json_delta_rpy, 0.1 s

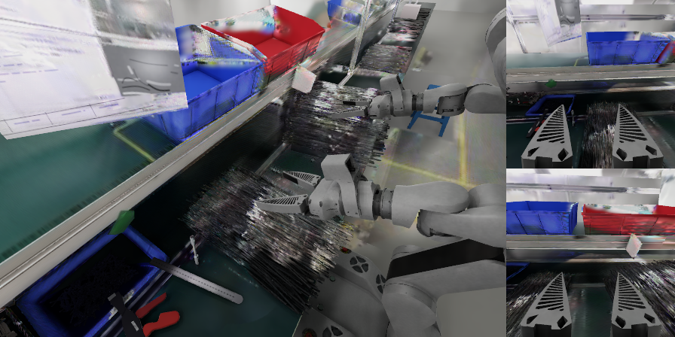R 357 -262 384, 94 -1 -35, 0 -100 1, 119. L 356 257 380, 93 -1 -37, -2 -100 -2, 119. Base. Camera 158 658 818, 42 -64 -64, -84 -55 0

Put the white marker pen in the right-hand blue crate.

{"base": {"forward": 2.3, "left": -2.3, "turn_left": 0.0}}
